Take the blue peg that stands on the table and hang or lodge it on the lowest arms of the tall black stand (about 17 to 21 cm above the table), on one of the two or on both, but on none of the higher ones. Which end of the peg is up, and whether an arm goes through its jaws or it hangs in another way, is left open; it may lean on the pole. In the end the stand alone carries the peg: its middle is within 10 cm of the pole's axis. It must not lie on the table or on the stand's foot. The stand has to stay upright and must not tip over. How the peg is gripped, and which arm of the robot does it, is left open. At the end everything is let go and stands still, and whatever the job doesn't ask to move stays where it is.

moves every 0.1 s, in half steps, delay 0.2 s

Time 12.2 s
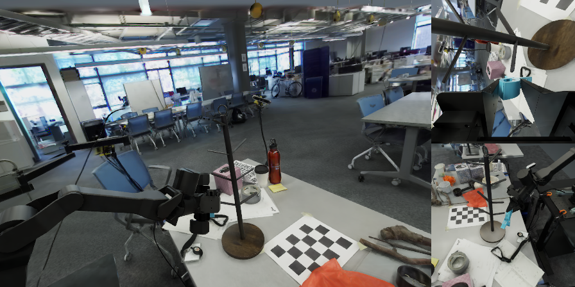C519 R484604396539551577485585450032

R526512506
R526514506
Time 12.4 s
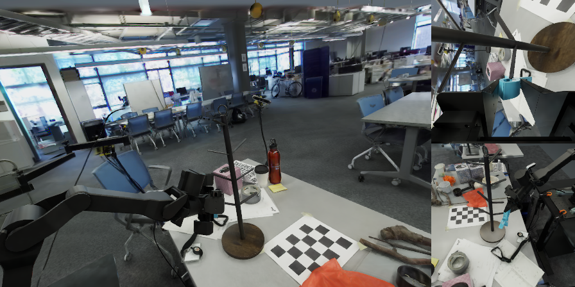C519 R488606397538551577485586450032

R526514506
R524512505
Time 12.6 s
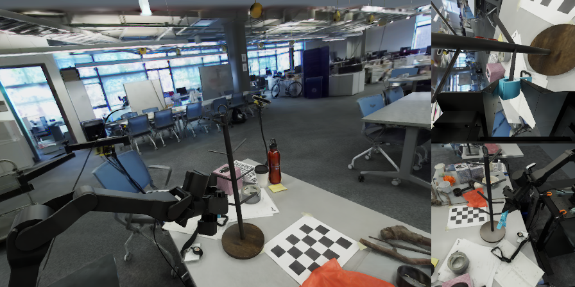C519 R490607397538551577485586450032

R520512504
R516512502
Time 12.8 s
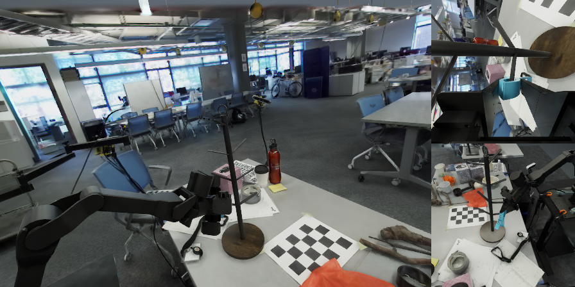C519 R492608398538551577485586450032

R516510502
R508506501
